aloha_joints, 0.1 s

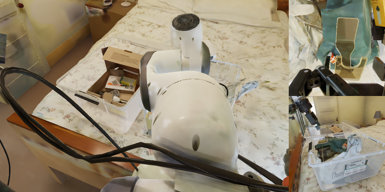R joints 12 -42 6 -154 -7 134 29, 404 104 319, 40 -5 -91, 13 99 1, 74. Camera -207 2 864, 62 30 -72, 43 -90 0
[0.211, -0.733, 0.105, -2.695, -0.124, 2.343, 0.514, 0.84]

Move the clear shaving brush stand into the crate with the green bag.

[0.211, -0.734, 0.105, -2.696, -0.124, 2.343, 0.514, 0.86]
